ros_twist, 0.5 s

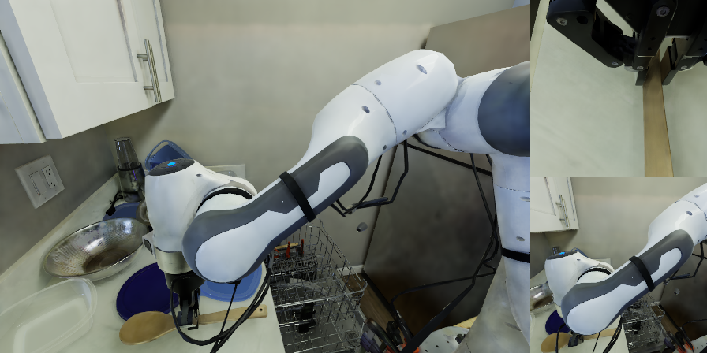R 219 586 80, -3 3 -100, 99 -10 -4, 19. Camera -97 523 544, 87 -25 -41, -27 -96 1

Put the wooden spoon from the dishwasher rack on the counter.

twist: {linear: {x: 0.001, y: 0.000, z: 0.000}, angular: {x: -0.01, y: -0.01, z: 0.00}}
gripper: {position: 0.000}
